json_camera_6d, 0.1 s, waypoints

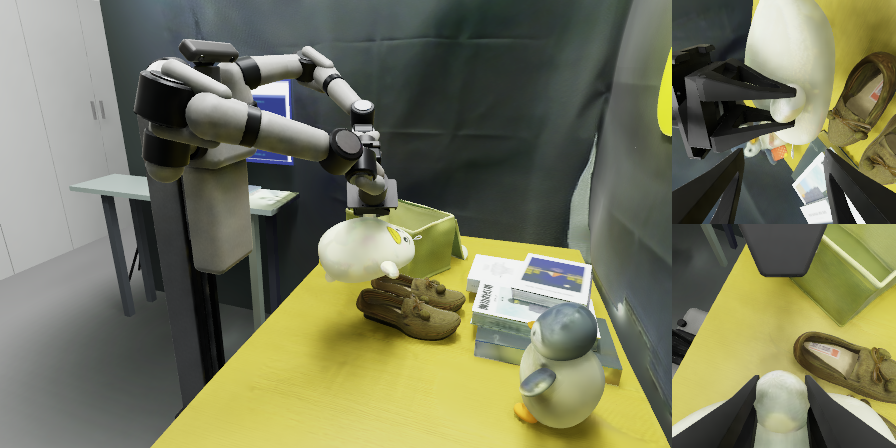R 73 -24 940, -1 43 90, 100 0 1, 28. L 73 -91 983, 1 84 -54, 0 54 84, 52. Base. Camera 567, 0 -94 -34
{"right": {"position": [0.073, -0.024, 0.940], "rotation": [-0.007, -0.904, 0.427, 1.000, -0.004, 0.009], "gripper": 0.028}, "left": {"position": [0.073, -0.091, 0.983], "rotation": [-1.000, 0.009, -0.011, -0.004, 0.541, 0.841], "gripper": 0.052}, "base": [0.000, 0.000, 0.000]}

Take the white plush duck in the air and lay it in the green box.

{"right": {"position": [0.073, -0.025, 0.939], "rotation": [-0.008, -0.906, 0.424, 1.000, -0.004, 0.009], "gripper": 0.000}, "left": {"position": [0.075, -0.090, 0.983], "rotation": [-1.000, 0.012, -0.009, -0.001, 0.544, 0.839], "gripper": 0.047}, "base": [0.000, 0.000, 0.000]}
